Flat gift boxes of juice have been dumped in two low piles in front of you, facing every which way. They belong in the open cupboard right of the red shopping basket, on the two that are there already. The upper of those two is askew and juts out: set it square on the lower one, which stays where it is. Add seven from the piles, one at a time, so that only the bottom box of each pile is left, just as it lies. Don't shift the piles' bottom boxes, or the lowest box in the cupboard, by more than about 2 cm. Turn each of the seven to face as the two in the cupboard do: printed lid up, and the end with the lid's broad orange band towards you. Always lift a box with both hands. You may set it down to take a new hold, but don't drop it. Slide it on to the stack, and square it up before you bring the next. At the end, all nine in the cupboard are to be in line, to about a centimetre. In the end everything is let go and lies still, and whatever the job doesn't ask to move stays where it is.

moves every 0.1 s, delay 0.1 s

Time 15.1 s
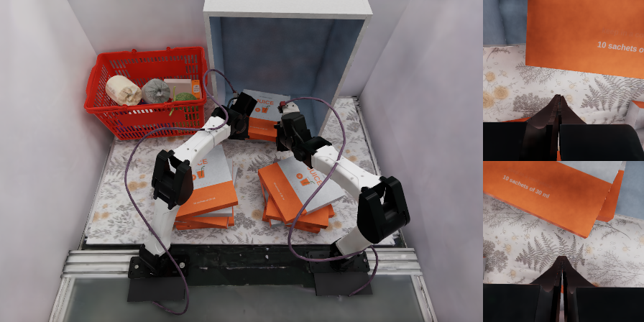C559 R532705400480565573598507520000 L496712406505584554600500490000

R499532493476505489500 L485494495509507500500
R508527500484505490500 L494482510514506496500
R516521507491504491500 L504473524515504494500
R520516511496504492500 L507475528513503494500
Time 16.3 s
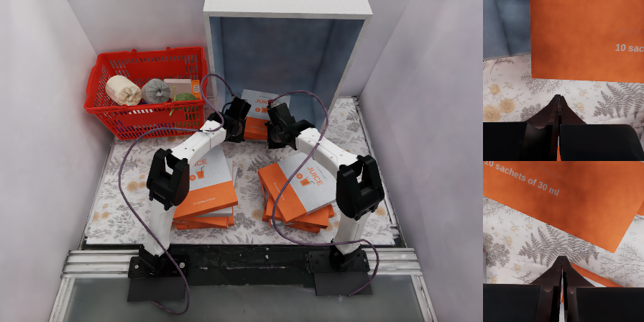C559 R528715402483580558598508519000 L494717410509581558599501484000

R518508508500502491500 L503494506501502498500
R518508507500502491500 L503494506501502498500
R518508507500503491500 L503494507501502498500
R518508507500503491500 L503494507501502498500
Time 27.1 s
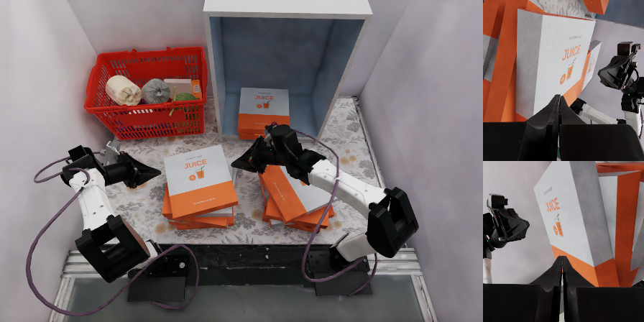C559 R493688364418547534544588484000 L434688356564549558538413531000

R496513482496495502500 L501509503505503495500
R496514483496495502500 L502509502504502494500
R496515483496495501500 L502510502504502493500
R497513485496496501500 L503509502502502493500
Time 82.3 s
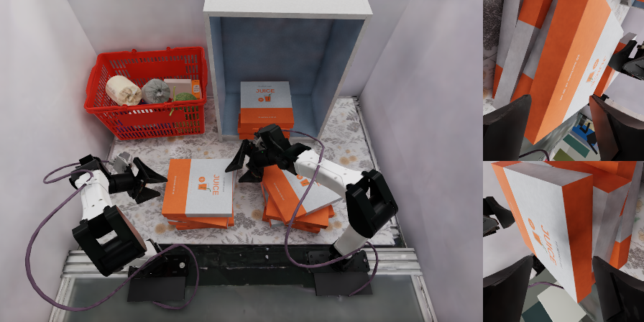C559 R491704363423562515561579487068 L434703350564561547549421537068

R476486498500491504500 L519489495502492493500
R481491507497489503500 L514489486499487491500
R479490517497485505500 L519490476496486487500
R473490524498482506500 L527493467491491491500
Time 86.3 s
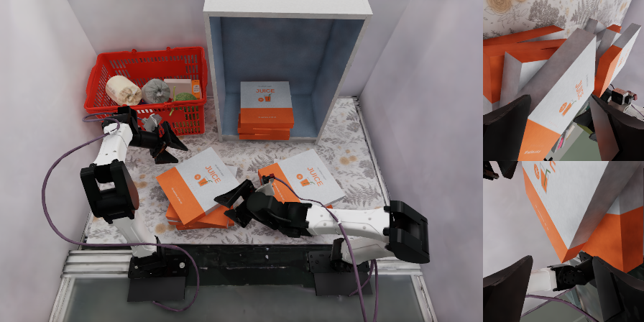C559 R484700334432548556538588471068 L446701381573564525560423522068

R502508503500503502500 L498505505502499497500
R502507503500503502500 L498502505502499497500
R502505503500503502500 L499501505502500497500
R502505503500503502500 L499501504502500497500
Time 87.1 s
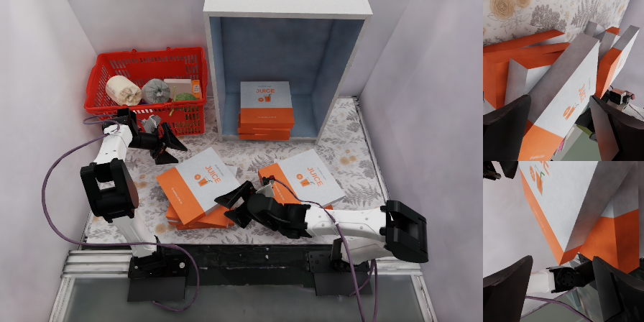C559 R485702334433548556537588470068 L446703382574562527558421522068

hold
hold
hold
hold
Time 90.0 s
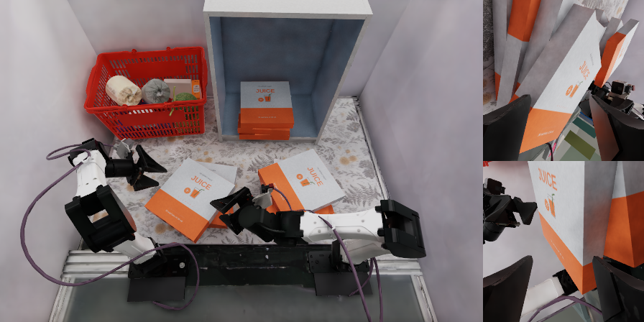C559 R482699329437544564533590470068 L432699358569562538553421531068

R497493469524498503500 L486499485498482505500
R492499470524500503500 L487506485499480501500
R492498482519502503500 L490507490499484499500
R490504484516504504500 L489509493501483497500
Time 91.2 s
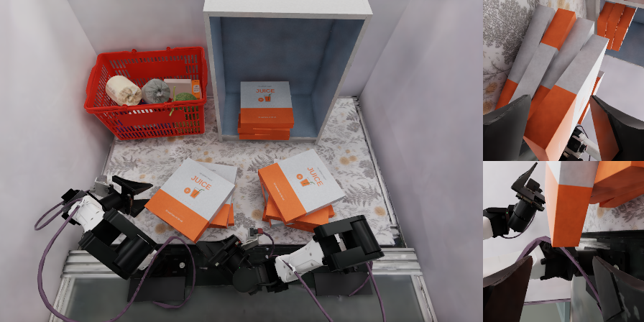C559 R471708305434513574520598501068 L421709347548547574522412541068

R487497491496503506500 L496500500513495496500
R488500490496502504500 L497502499511496495500
R490498492497501503500 L498500500508498497500
R491499494497501502500 L499500500508498497500
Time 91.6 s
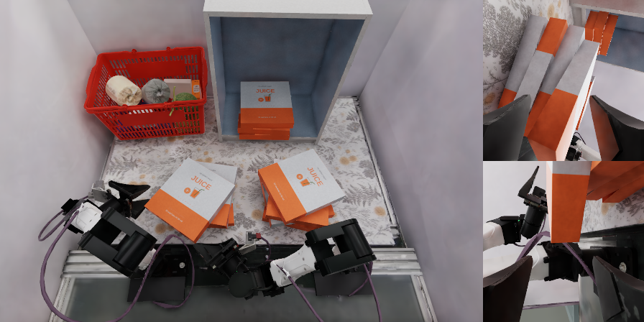C559 R469709303435512575514599497068 L419710347545536581516407533068

R492502494496501502500 L499499499509497497500
R491504493495501503500 L498500498510496496500
R491505492495501503500 L497501497510495496500
R492505492496500502500 L498500498509496497500
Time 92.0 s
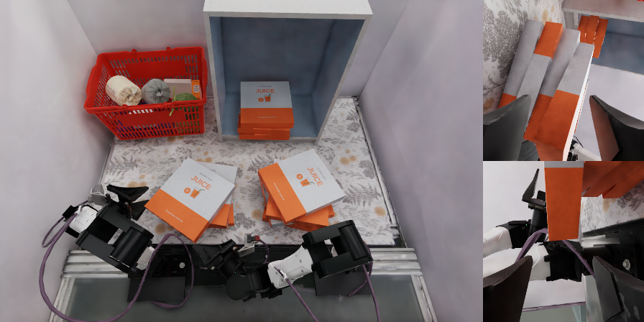C559 R467711302436513576510599492068 L418711346543528586510404526068

R493501494 L500498499507498499500
R494498495 L501497501505500500500
R494497496 L501497501504501500500
R494497496 L502497501
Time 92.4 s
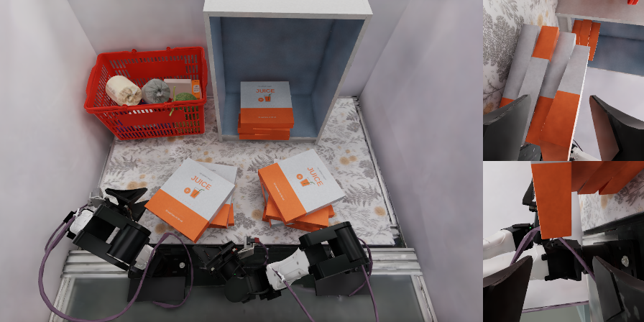C559 R467712302436514575508599489068 L418711346541524588509403522068

R494497496 L502497500
R494497496 L502497500
R495498496 L502498500
R498500497
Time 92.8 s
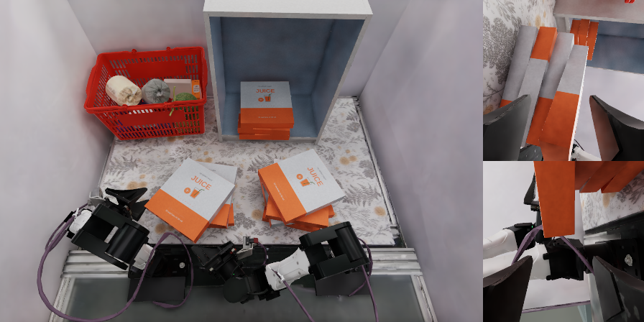C559 R466711301436513575508599489068 L418711346541522588509402520068

R500502499
hold
hold
hold
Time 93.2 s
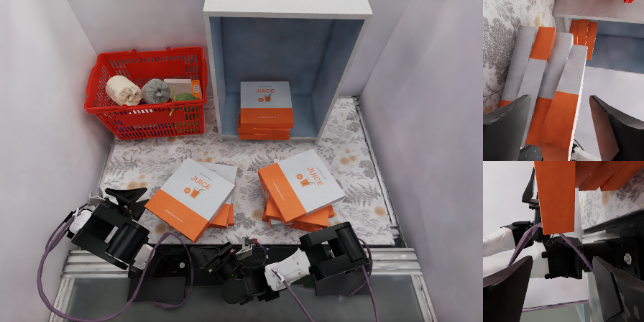C559 R466711301436514575509599490068 L418711346541522588509402520068

hold
R500503512501500499517 L506498495497506500517
R500507524501499498517 L511496491496513500517
R500507523501498498513 L509496492496512500512
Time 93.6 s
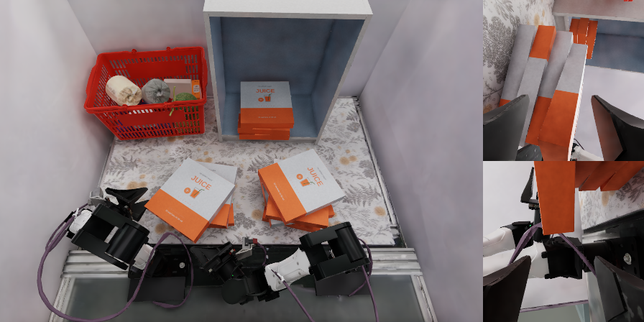C559 R466711301436514575509599490078 L418710346543521588509402519078

R500507527501498498500 L515500488496509501500
R499506522502497498500 L521503484496506502500
R498505519502496498500 L523505482496504502500
R499505514501496498500 L519505485496503501500
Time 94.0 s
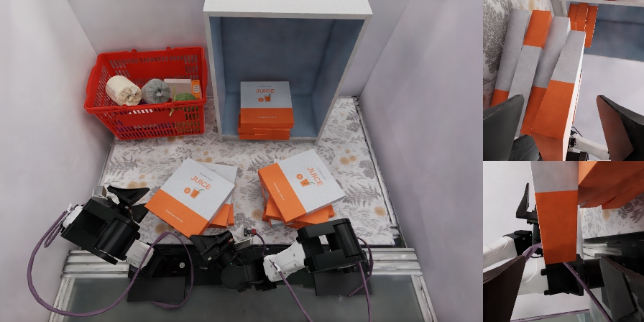C559 R465712309437514576509599489084 L422709343549521584510402519085

R499503513501497499500 L513505488497502501500
R498502510 L508505491497501501500
R498501510 L507506492
R498501509500498500500 L507505493498501501500
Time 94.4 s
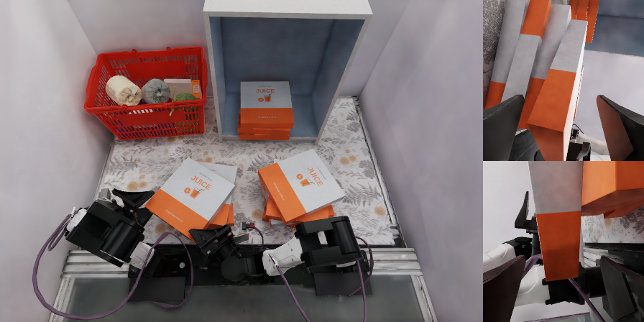C559 R464712314436514576510599490084 L426709341549521584510402519085

R497499510 L506505493
R496498509 L506505493
R495497509 L505504493498501500500
R496497506 L505504494
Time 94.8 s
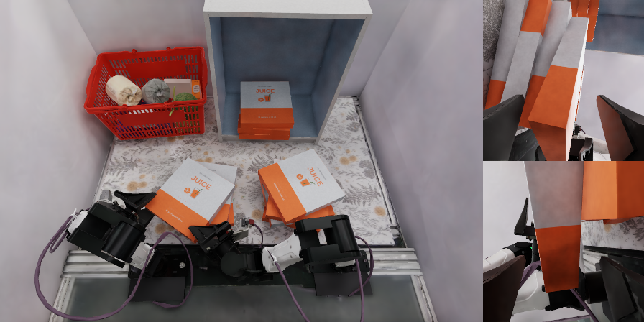C559 R463712316437515576510599489084 L427710340549521585511402518085

R496496504 L504504495
R496496501 L503504496497501499500
R496496501 L502503496497501499500
R497496501 L502503496497501499500
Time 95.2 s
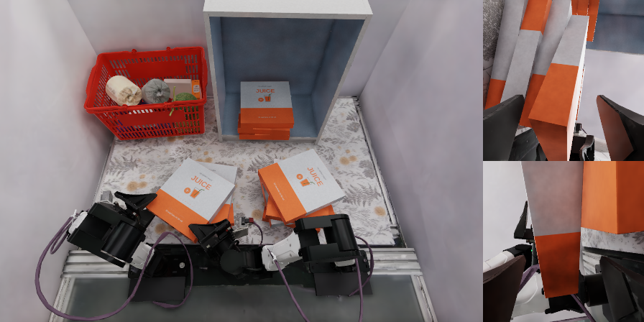C559 R463712317436515576510599489084 L427710340549520585511402517085

R497496501 L502503497497501499500
R497495501 L502503497
R497495501 L502503498
R498496500 L501502499
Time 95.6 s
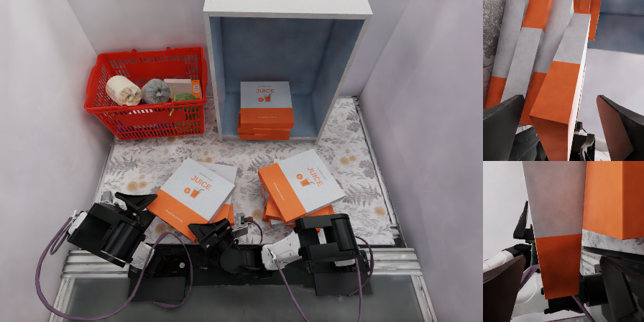C559 R463712317435515575511599489084 L428710339550522584511402519085

R499497500
hold
hold
hold
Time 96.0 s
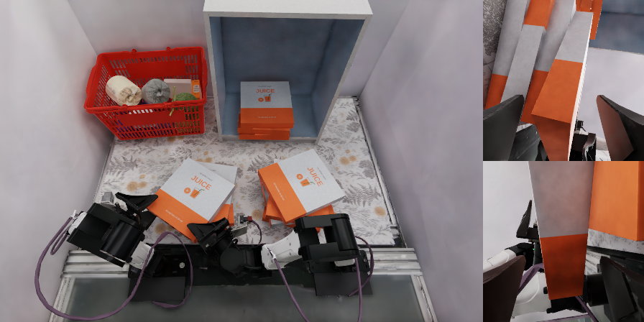C559 R462711317435514575510599490084 L428711339550522584511403519085

R501500500500501501460 L499500500500500500460
R501500500500501501460 L499500500500500500460
R501500500500501500460 L499500500500500500460
R501502501500501500460 L500499500500500501460
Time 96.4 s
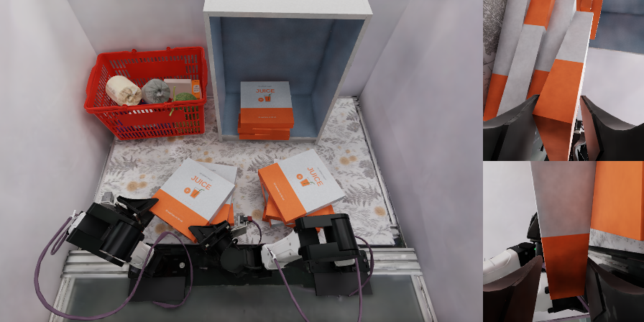C559 R462711317435514574509599490042 L428711338550523583511403520043

R501502501500501500460 L499498501501500501460
R501501501500501500463 L499499501501500501460
R501501501500501500463 L500499501501500501460
R501501501500501500463
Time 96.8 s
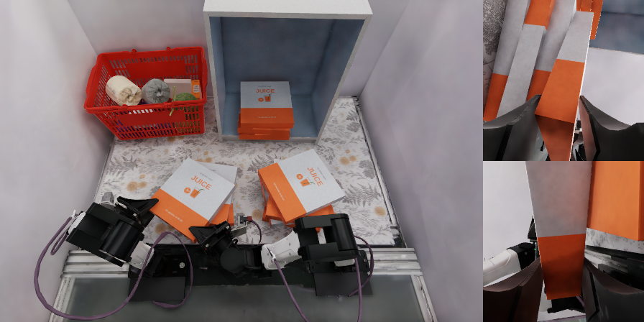C559 R462711317435514575509599490038 L428711339550522584510403520042

R502488505500501499490 L497482508502500501490
R504474509 L495465514504500500490
R504468515 L494458521505500502490
R504468519501500496490 L493457526507500502490
R506476521503502494490 L498469525506500499462
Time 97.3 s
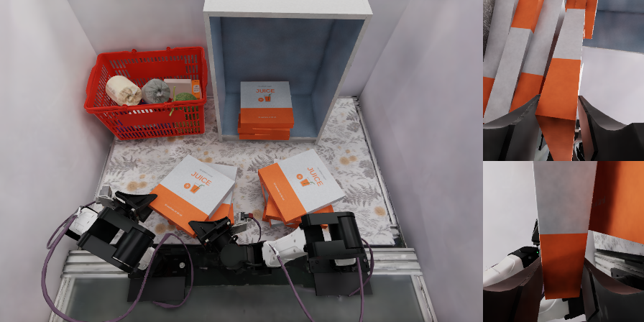C559 R462704321437512576504599488037 L428704341551522583512403519039

R507482523504506493490 L502479524505501497463
R509485524504508493490 L503483524505501497463
R511485525505510494490 L505484525506500496464
R513480527505512496490 L505480526507500497490
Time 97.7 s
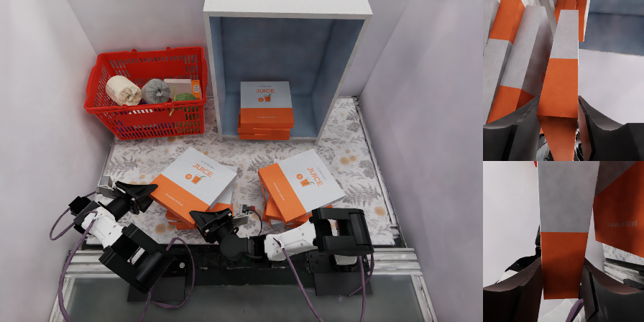C559 R464698327442511580502599488037 L430699348551520583510402517036

R515475529506513498490 L506476528508500497490
R518470533506515500490 L509471531510500496490
R523466536506517501490 L512467533511500494490
R532470537506518500490 L517464533513499494490
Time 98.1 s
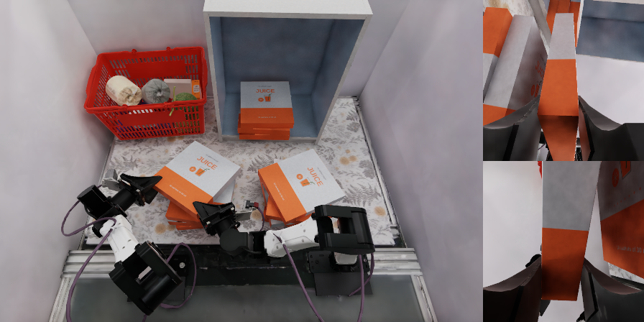C559 R467695334451508587500600491036 L433697356551517584505401516036

R540474538507519499490 L521460533514498495490
R542480534506518498490 L521463529514497495490
R547485531504517497490 L525461523512496496490
R550489529502517496490 L527459519511495496490
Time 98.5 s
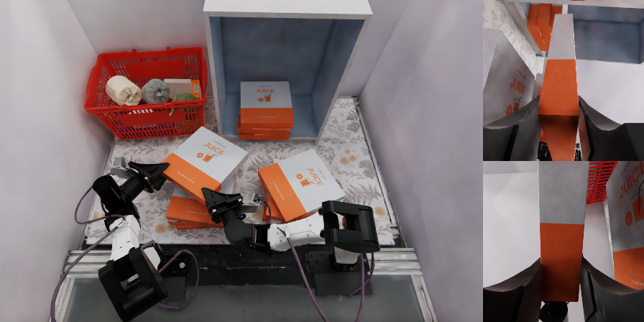C559 R475690343463504593498600495035 L440691364551509585502400509036

R552491528501517496490 L528457517509494496490
R556493526500517496490 L531459513508493496490
R559495524500517496490 L534462510507492496490
R559498521499516496490 L534466507506493495490
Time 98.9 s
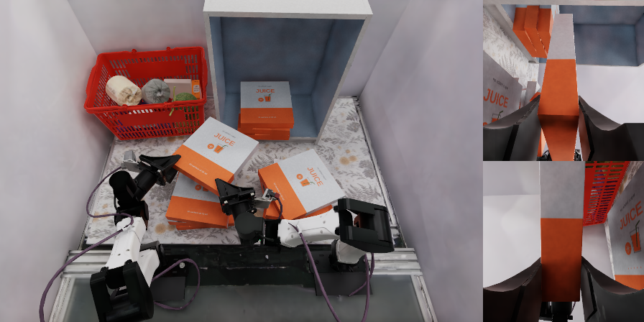C559 R487686348473504596498600496035 L451686368547507588503400506036

R560501518499516496490 L535471503505492494490
R561503517499516496490 L536476500504491494490
R560505515499515497490 L535478498504491494490
R561506513499514496490 L537476497505491493490
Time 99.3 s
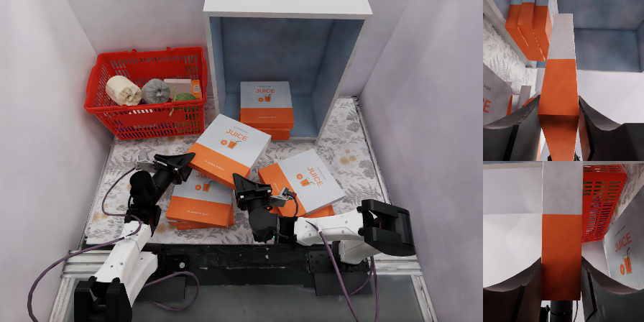C559 R499685351481505598498600495035 L461685368541508591503400507036

R562508513499514496490 L539474496506491492490
R559508512499514496490 L537471497507491491490
R558509511499512496490 L539472495507490491490
R556509510499510497490 L540471493508489490490
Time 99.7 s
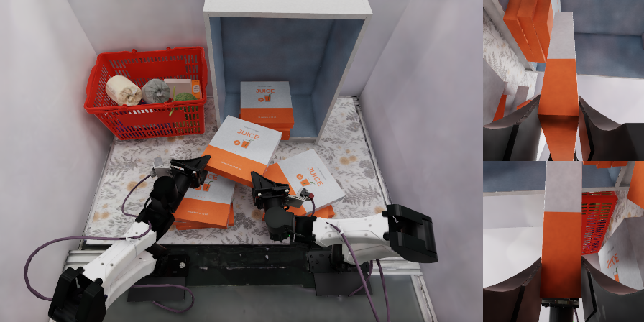C559 R512686353487506599499600494035 L473686367532510594502401510036

R553510508499508497490 L539471492508489490490
R552510509499507496490 L540472492507489490490
R548510509499506495490 L538472492507488490490
R545510509499506494490 L536473493506489490490
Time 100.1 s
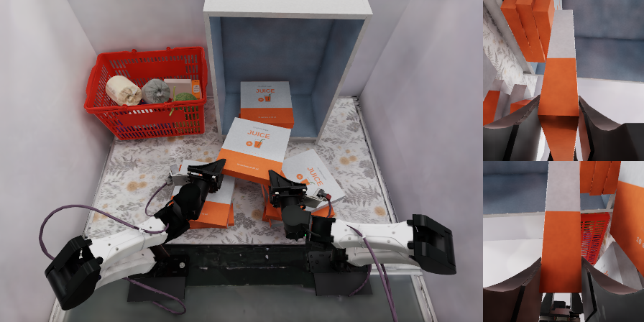C559 R528688356493507599499600492035 L487688364521510597502401510036

R535509507499504494490 L528473494506491489490
R528506507499503495490 L520477496505492491490
R523504508500502496490 L515480497505492492490
R521502508500502497490 L514483497505493494490
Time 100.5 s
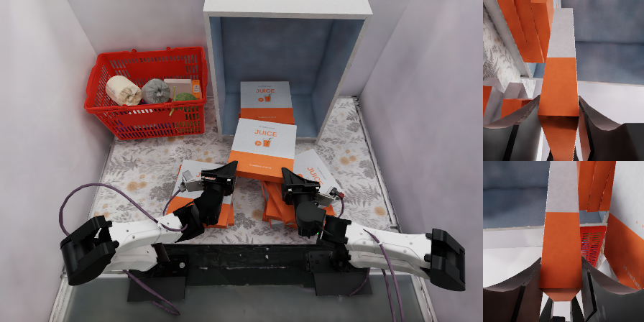C559 R536688358495508600500600492035 L494688362513510599501400510036

R519501507500503497490 L512485498504493495490
R517500506500503498490 L510486498504494496490
R516500506501503499490 L509487498503495497490
R516499505501503500490 L508489498503495498490
